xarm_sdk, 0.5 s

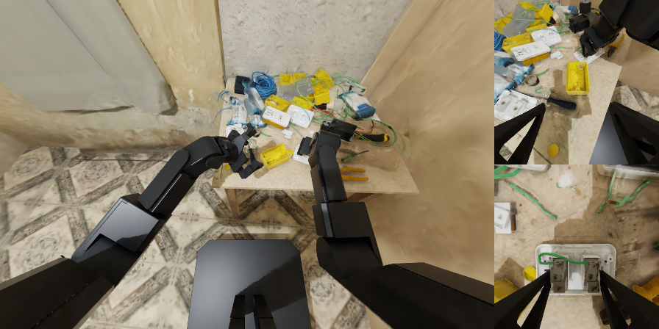R 574 -246 24, 34 -14 -93, -39 -92 0, 69. L 511 -2 119, 38 -70 -61, -89 -46 -2, 99. Base. Camera 218 22 552, 50 -1 -86, 0 -100 1
right.set_servo_cartesian([574.3, -245.8, 23.7, -179.7, -21.6, -23.1])
right.set_gripper_position(584)
left.set_servo_cartesian([510.9, -2.5, 119.4, -178.5, -52.2, -63.6])
left.set_gripper_position(840)
base.move(0.0, 0.0, 0.0)

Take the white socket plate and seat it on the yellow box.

right.set_servo_cartesian([574.7, -242.5, 38.0, -178.8, -21.9, -23.2])
right.set_gripper_position(234)
left.set_servo_cartesian([509.6, -4.1, 125.5, -182.4, -53.7, -60.6])
left.set_gripper_position(850)
base.move(0.0, -0.1, 0.0)
